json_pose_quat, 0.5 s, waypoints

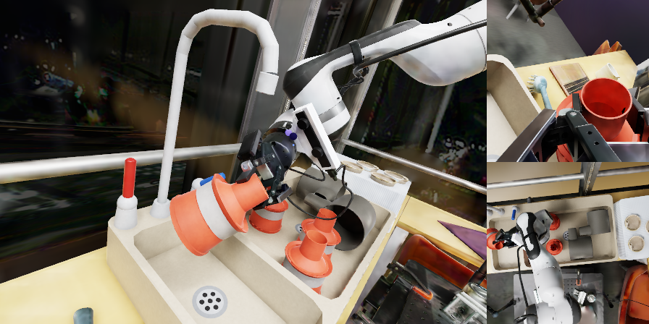R 523 311 263, -45 86 -24, 51 46 73, 47. Camera 313 576 428, 64 -69 -34, -66 -72 23
{"arm": {"position": [0.523, 0.311, 0.263], "rotation": [0.349, -0.096, -0.781, -0.510], "gripper": 0.047}}

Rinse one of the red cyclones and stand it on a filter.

{"arm": {"position": [0.526, 0.303, 0.266], "rotation": [0.020, 0.293, -0.679, -0.672], "gripper": 0.006}}
